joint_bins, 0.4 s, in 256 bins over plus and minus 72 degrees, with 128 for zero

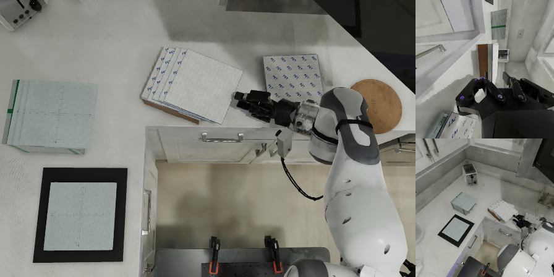R joints -17 18 -1 -119 81 108 -44, 625 37 94, 38 87 -31, 16 27 95, 46. Camera 299 193 990, 23 -7 -97, -2 -100 6

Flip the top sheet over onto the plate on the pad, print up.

129 128 129 128 130 130 128 136
